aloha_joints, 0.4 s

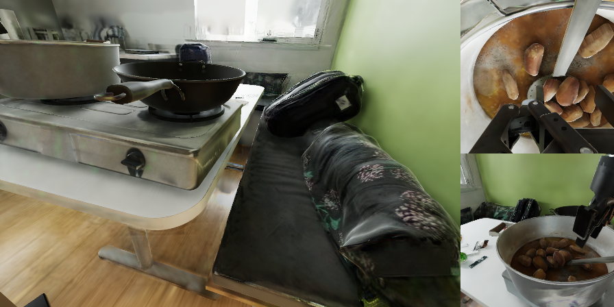R joints 7 -14 41 -138 -3 138 51, 361 361 294, 24 0 -97, 2 100 0, 60. Camera 259 -478 287, 71 50 -50, 60 -80 5
[0.117, -0.249, 0.724, -2.412, -0.058, 2.411, 0.893, 0.68]

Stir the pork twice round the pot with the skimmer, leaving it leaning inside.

[0.084, -0.177, 0.771, -2.470, -0.144, 2.518, 0.990, 0.55]
